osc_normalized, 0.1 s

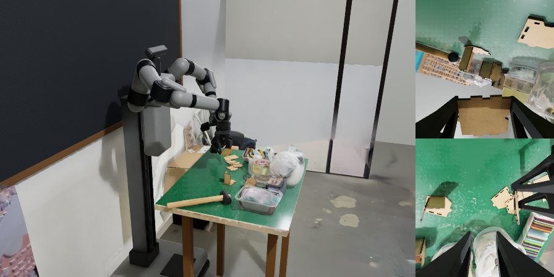R 362 -26 189, -7 28 -96, -20 94 29, 25. L 338 73 93, 46 -72 -52, 70 66 -28, 51. Camera 873 -1652 832, -32 88 -34, 94 34 0

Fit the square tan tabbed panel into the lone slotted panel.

[-0.003, 0.005, -0.006, 0.000, 0.000, 0.000, 0.42, 0.000, -0.019, 0.004, -0.004, -0.038, -0.046, 0.02]
